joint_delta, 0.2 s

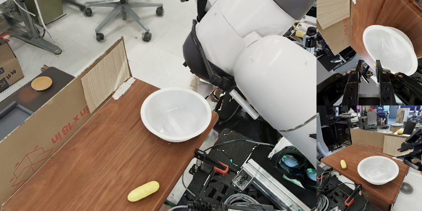R joints 10 57 -74 -106 83 64 -31, 483 -252 171, 29 75 -59, -68 -27 -68, 28. Camera 151 407 790, 38 -56 -73, -83 -56 0

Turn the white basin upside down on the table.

R369547587628493433387505
